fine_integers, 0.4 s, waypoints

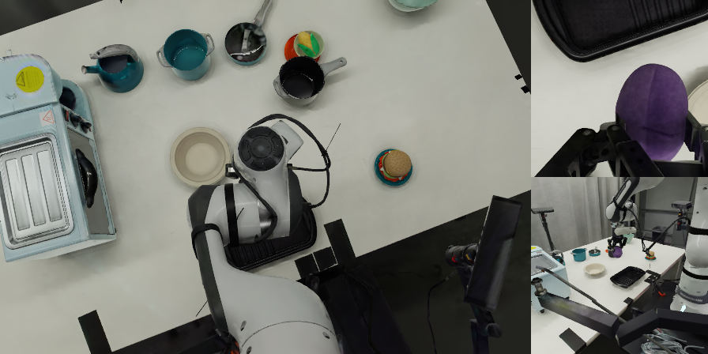R 505 -135 159, 3 1 -100, 41 91 2, 51. Camera 375 -92 1113, 12 -6 -99, -42 -91 0
50472,-13485,15864,6621,30448,254,5092

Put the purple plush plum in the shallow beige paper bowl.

61422,-3174,11642,7066,30620,21,1114
